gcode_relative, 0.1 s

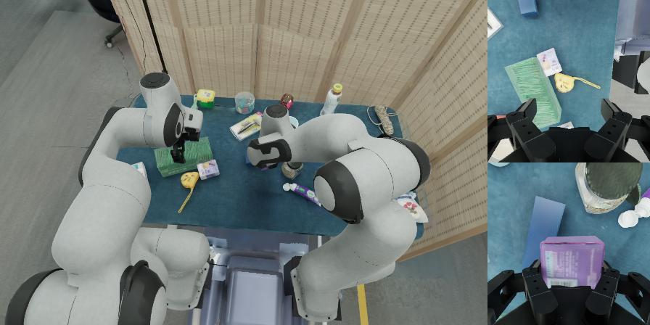R 437 -40 112, 0 1 -100, -89 -45 -1, 64. L 338 258 318, 1 -3 -100, -100 -2 -1, 85. Camera -113 26 1106, 47 3 -88, 8 -100 1

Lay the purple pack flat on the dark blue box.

T1 G91 G1 X7.6 Y1.5 Z-1.0 A-0.1 B0.0 C-3.1 S64.0
